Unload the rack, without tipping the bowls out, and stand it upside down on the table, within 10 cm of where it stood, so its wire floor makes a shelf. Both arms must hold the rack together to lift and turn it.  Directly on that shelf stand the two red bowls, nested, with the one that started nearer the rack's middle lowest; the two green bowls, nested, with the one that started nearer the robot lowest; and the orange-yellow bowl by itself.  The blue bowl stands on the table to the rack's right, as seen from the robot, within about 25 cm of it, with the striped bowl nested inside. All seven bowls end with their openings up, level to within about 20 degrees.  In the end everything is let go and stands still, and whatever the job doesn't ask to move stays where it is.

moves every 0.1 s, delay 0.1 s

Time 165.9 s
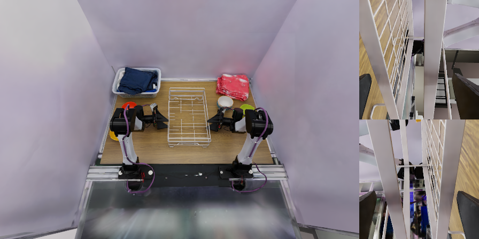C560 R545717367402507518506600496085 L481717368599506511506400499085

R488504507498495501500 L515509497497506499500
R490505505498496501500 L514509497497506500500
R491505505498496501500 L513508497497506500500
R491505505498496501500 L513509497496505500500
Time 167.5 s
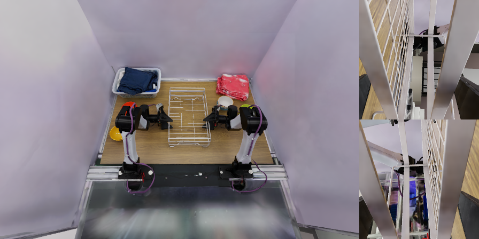C560 R539719369401505510505600495085 L487720368600505503505400502086

hold
R500500500500500500494 L500500499500501500494
R500500500500501500494 L500500499500501500494
R500500500500501500487 L500500500500500500487
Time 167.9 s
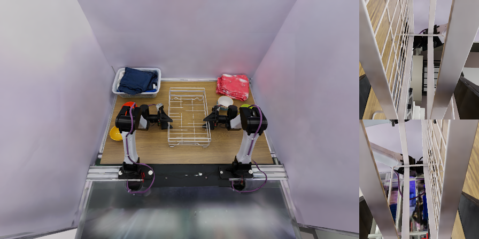C560 R539718369401505510505600495082 L487720367600505503505400501083

R500500500500500500487 L500500500500500500487
R500501499500500500487 L500501500500500500487
R500501499499500500487 L500501500500500500487
R500500499499500500487 L500501500500500500487
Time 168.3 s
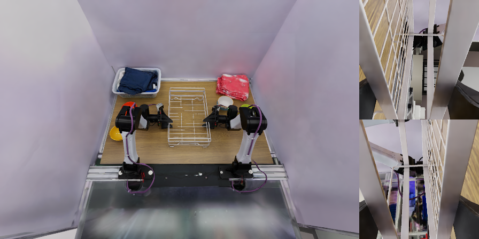C560 R539719369401505510505600496067 L487719367600505502505400501067

R500499499500500500487 L500500500500500500487
R500499499500500500494 L500501500499500500494
R500499499500500500494 L500501500500500500494
R500499499500500500494 L500500500500500500494
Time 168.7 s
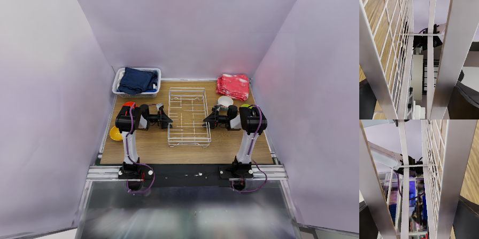C560 R539719369401505510505600496067 L487719367600505502505400501067

R500499499500500500504 L500500500500500500504
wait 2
R500491499 L500492500
R500483499 L500484500
R500468499505500500500 L500469500505500500500
R500454499510500499500 L500455499509500500500
R499449500519499499500 L499449499518500500500
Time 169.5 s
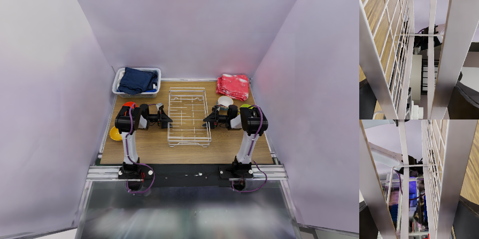C560 R539716369401506510505600494067 L487717367600505502505400502066

R499451500527498499500 L498450499527501500500
R498461501532498498500 L497459500532501500500
R497468502533497498500 L497466501534501500500
R496471504535497498500 L496468504535500499500
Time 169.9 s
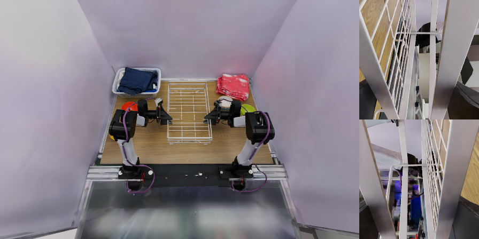C560 R539704368401505510506599511066 L487706366600505501505401486066

R495469506537497498500 L496466505538500499500
R494468508539497498500 L495464506540499499500
R493467508541496499500 L494461507541499499500
R492468508542496499500 L493461508542499499500
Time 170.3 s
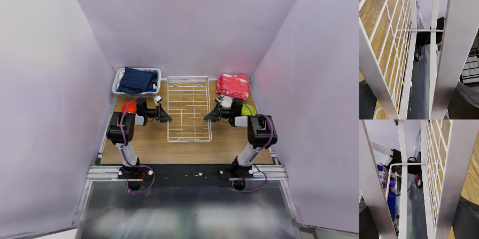C560 R538699368401505509508594534066 L487702366600504501505407463066

R492471508542496499500 L493463508542499499500
R492473509542496499500 L493465509542500500500
R492474510543496499500 L493466509543500500500
R492476511543496500500 L493468510543500500500
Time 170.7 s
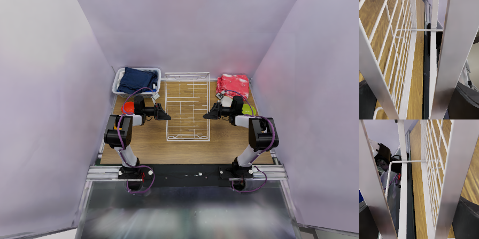C560 R537695368400504507507581558066 L485698367600504503505420440066

R492478511543496500500 L493471510544500500500
R492481512543496500500 L494474510543500500500
R492483512543496500500 L494475511543500501500
R493483514543496500500 L495476512544500501500
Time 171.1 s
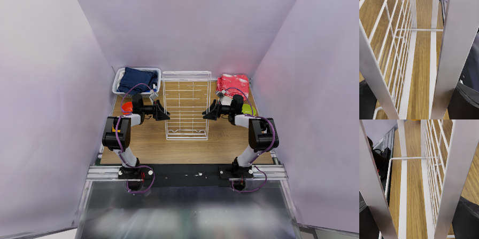C560 R535693370400503506507560580066 L484696370600503505506442418066

R493482515544496501500 L495476513544501501500
R494482516543496501500 L496476514544501502500
R494483517543495501500 L496477514543501502500
R495484517542495500500 L497478514542501502500
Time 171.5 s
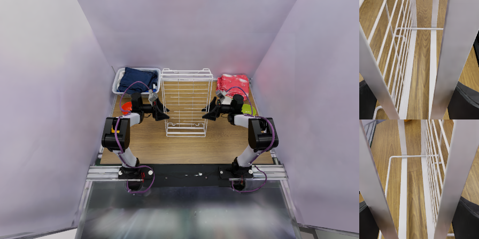C560 R535692372400502506506537593066 L483695373600504505506466406066

R495485518541495500500 L497480513542502502500
R496487517541495500500 L498480513542502502500
R496489517540495500500 L498481512541503502500
R496490516540496499500 L499482511540503502500
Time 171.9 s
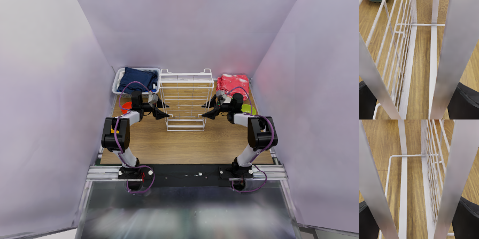C560 R534692376400502505505503600066 L483695378600505507507499400066

R497490516539496499500 L499482511540504502500
R497488516539496499500 L499481511540505501500
R498489516538496499500 L499482510538505501500
R498491516537496499500 L500485509538506501500
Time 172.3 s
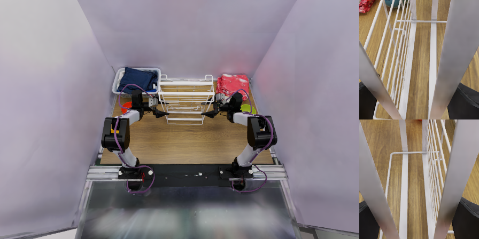C560 R534692379400502505504473596066 L482694382599506509507530405066

R498494516536497499500 L500488508537506501500
R499497516536497499500 L501492508536506501500
R499500516535497499500 L500494507535506501500
R499501516536497498500 L501497507535505501500
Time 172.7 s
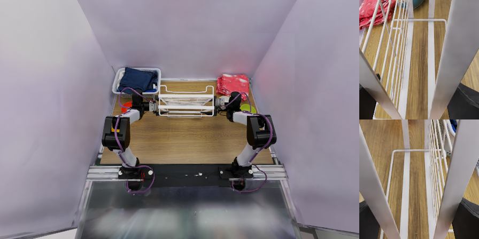C560 R533694382400503505503450586066 L482695385599507509504553416066

R500502516536498498500 L500498507536505501500
R500505515536498498500 L501500507536505501500
R500508515536498499500 L500504506536505501500
R500510514536498499500 L500508504536504501500
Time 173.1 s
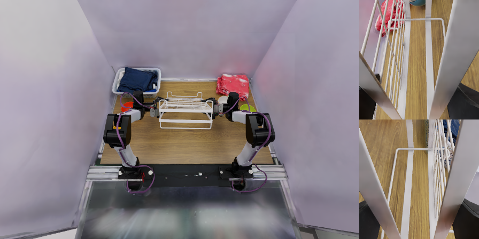C560 R533698384400505504500427569066 L482698388599507508500575434066

R500510514536498499500 L500510502536504501500
R501511512536498499500 L500509501536504500500
R501512511536499499500 L500509501537503500500
R501516509536499499500 L499513501537503500500
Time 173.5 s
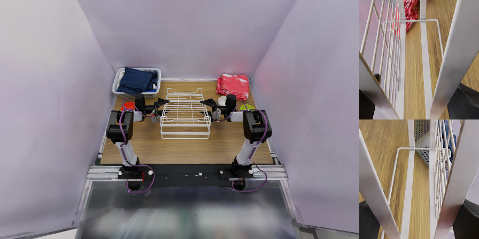C560 R533705387400506505497411546066 L482704390599507508497590456066

R501520507536499499500 L499516499537503500500
R501523505531499500500 L499519497531503500500
R501522503524499500500 L499518495525502500500
R501518502519499500500 L499514494520502500500
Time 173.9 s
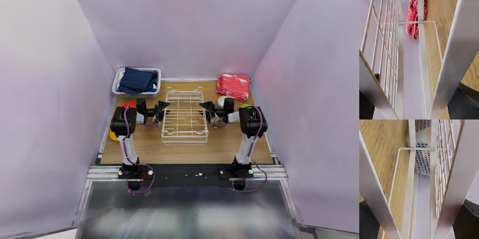C560 R533713389400506505495402521067 L483713391600505508496598481067

R501512501516500500500 L499509494517502500500
R501508501513500500500 L499504495514502500500
R502507501509500501500 L499504494510502500500
R502508501506500501500 L499504494507502500500
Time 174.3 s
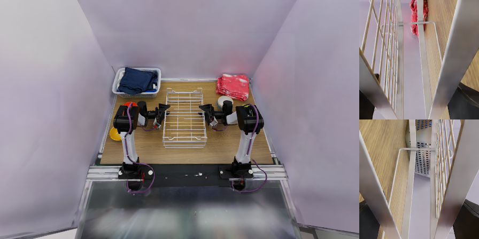C560 R533718389400506505495401509067 L483718391600505508496600493067

R502508501504500500500 L499505494505502500500
R501508500 L499506494503502499500
R501508500 L499506494503502499500
R501508501 L499506494
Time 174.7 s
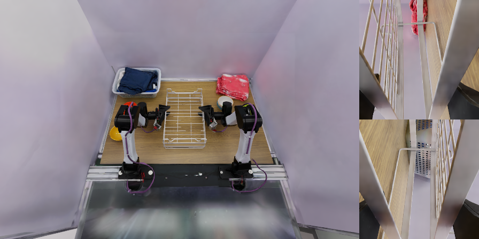C560 R533721389400505505495400505067 L483720391600505508495600497067

R502506501 L499503494
R502504501 L499501494
R502504501 L499501494
R502504501 L499501494
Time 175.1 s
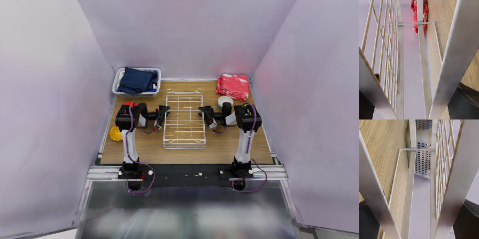C560 R533722389400505505495400503067 L483721391600504509496600499067

R501503501 L499500494
R501503501 L499500494
R500503500 L499500494
R500503501 L499500495
R500502501 L499500495
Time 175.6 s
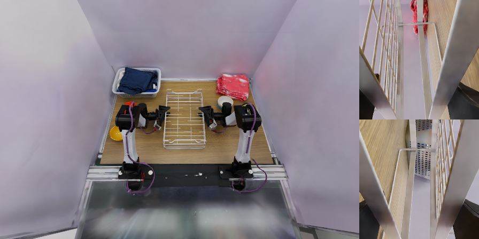C560 R533722389400505505495400502067 L483721391600504508496600500067

R501502501 L499500496
R501502501 L500500497
L500500497
L500500498
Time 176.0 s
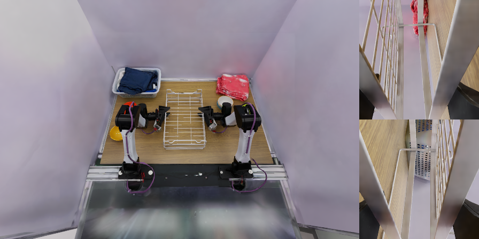C560 R533722389400505504495400502067 L482721390600504508496600500067

R500501501
R501501502
R501501502
R501501502
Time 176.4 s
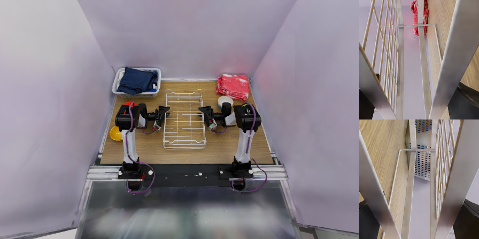C560 R532722388400505504495400502067 L482721390600504508496600500067

R501501502498501500517 L501500499499500500517
R501501502499501500517 L500500499499500500517
R501500502501501500514 L500499502500499501514
R501498502505501500500 L499498509501496501500
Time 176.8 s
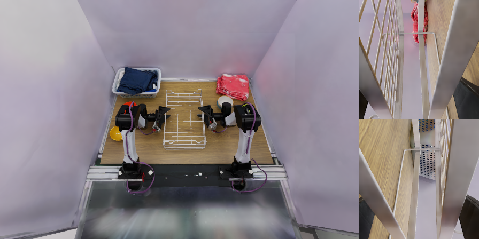C560 R533723388400505504495401509083 L483722387600503503497600497083

R501498501506500500500 L498498511502495502500
R500499501506500500500 L498498511502495501500
R500499500505500500500 L499498511502495501500
R500499500504500500500 L499498510502496501500
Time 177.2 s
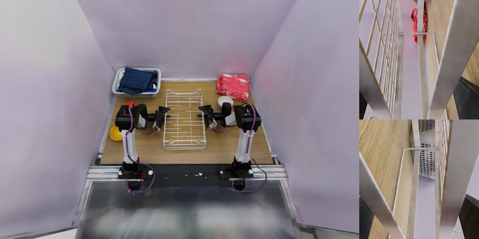C560 R533723389400505505495400507083 L483722388600503504497600497083

R500499500504500500500 L499498507502497501500
L500498505
L500498502
L501498500
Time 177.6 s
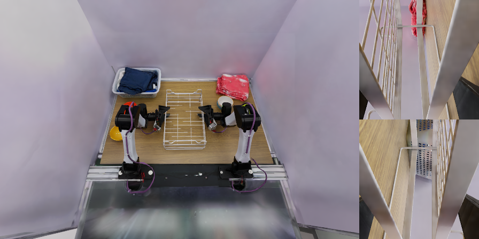C560 R533722389400505505495400504083 L482722390600504508496600498083

L501499499
L501499498
L501499498
L501499498
L501499498
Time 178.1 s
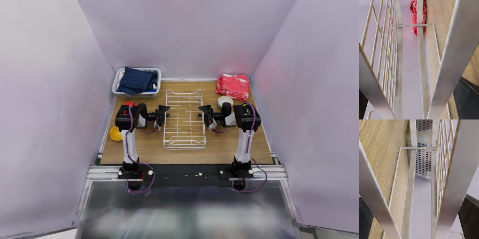C560 R533722389400505505495400503083 L482722390600504508496600498083

hold
hold
hold
hold
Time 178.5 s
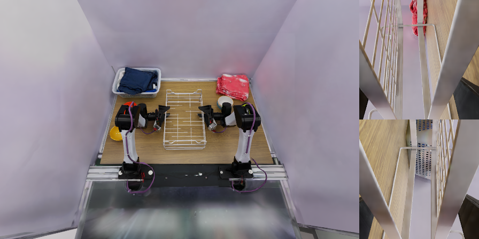C560 R533722389400505505495400503083 L482721390600504508496600499083

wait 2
R502500499 L497500498
R504499499499501500500 L495499498500499500500
R514499498499504500500 L485499497499496500500
R524498497499507500500 L476499495499493500500
R533496495499510500500 L466499494499490500500
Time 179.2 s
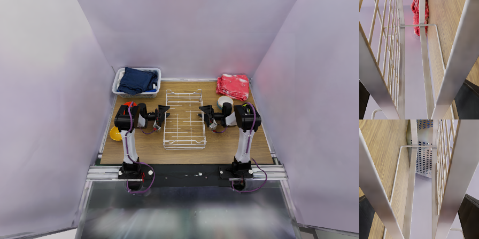C560 R534723389400505506495400503083 L481720389600504508496600499083

R537492495499511500500 L461497495499489500500
R532479495495512499500 L467484496498489500500
R525467496493511498500 L475472496496489501500
R514451496491511497500 L484460496492489502500
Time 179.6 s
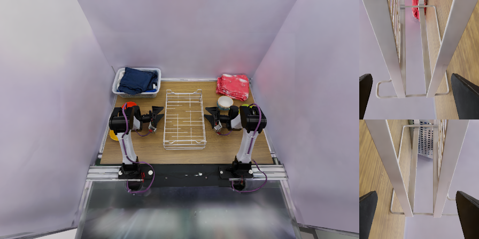C560 R545722388402506518495400506083 L471718388598505519496600498083

R508441496490510497500 L488456498487488503500
R511453494486512496500 L485468499481485503500
R516469492481515496500 L481484498476483503500
R526491491476518496500 L473506499472480503500
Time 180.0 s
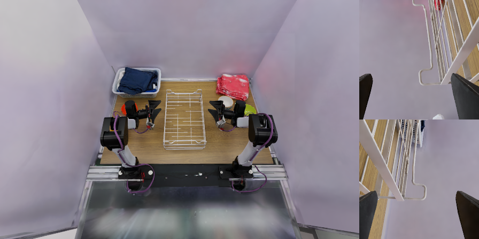C560 R549701388405510529492401509083 L469696386596508528493600497083

R534502491475521495500 L466518500470477504500
R539509490475523495500 L462522500470476504500
R540511488476523495500 L461522499471476505500
R540511486476523495500 L460521498472476505500
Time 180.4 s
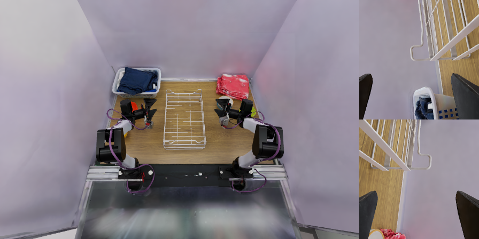C560 R558699387412520544491404526083 L462695385589517542492597478083

R540511485476522495500 L459518498473476505500
R541510485476522494500 L459515498474477506500
R541506486477522494500 L459513497474477506500
R542499489479521493500 L458513496474478506500
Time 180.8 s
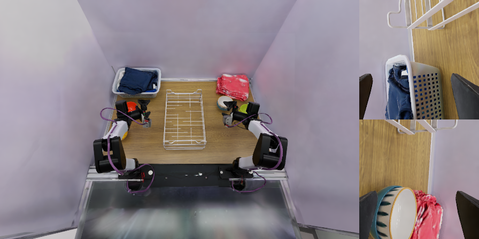C560 R570702384425536556494412548083 L452696383578532554493590457083

R543494490480521493500 L458514494473478506500
R544493489480520493500 L457514493473478507500
R544495487479520493500 L457513492473479507500
R544495486479519493500 L457512490473479508500
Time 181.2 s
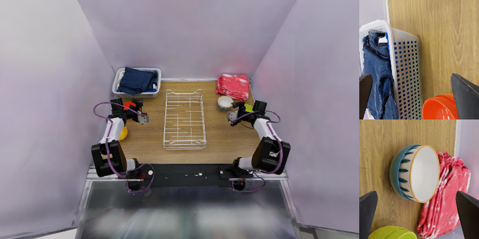C560 R584703382441552561499423564083 L442696383565548559496579439083

R544495485478518493500 L456512489473480508500
R544497485477518493500 L456515488472480508500
R545501484475517493500 L456519488470481508500
R544503482474517493500 L455520487470481508500
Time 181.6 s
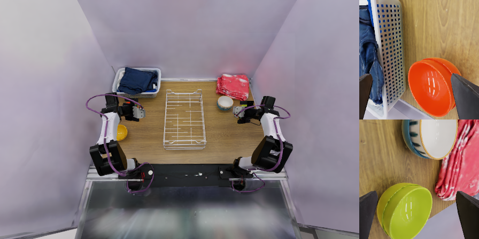C560 R598701380457568559506437577083 L431694381550564558501567425083

R545501481474516493500 L456518486470482508500
R545500480474515493500 L456518485471483509500
R543500480475514494500 L458518485471484509500
R530500482481510496500 L468518486477488507500
